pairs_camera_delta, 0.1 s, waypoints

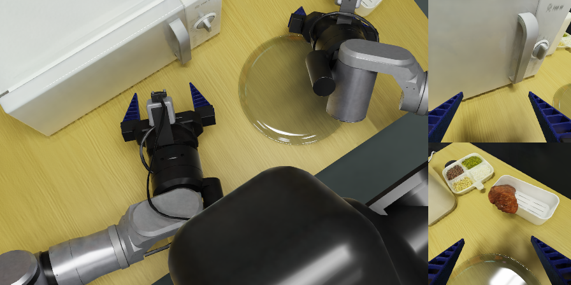R 228 -260 1079, 2 -62 78, 98 16 9, 103. L -95 -95 1005, -17 -82 55, 98 -19 3, 103. Camera 1116, 0 -17 -99

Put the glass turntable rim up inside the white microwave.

R: position x=-24 y=+26 z=+6 rotation rx=-3.7 ry=+2.5 rz=+0.1 | L: position x=+0 y=+1 z=+1 rotation rx=-0.7 ry=-0.1 rz=+0.0
